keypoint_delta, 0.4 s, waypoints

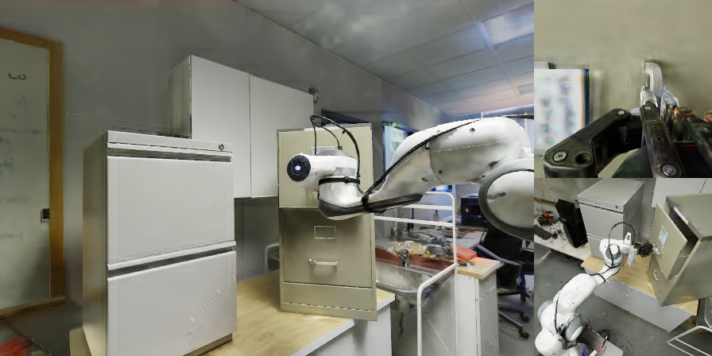R 221 9 976, 41 14 90, -3 99 -13, 11. Camera 545, 0 -2 100, 100 2 0

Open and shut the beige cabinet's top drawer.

R469498408500509498501487501
